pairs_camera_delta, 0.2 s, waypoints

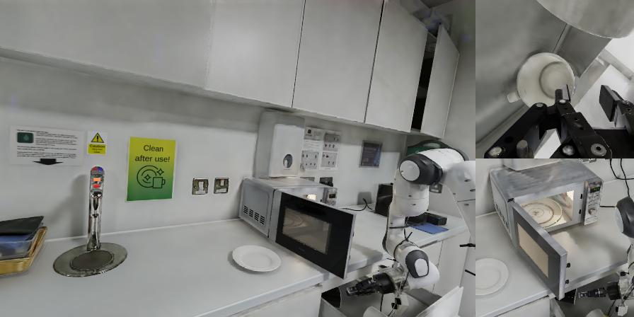R 460 548 947, -96 28 6, -25 -71 -66, 39. Camera 474, 11 -99 -9

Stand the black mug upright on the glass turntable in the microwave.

position x=+2 y=+18 z=+9 rotation rx=+1.7 ry=-0.2 rz=-1.1 grip=-1
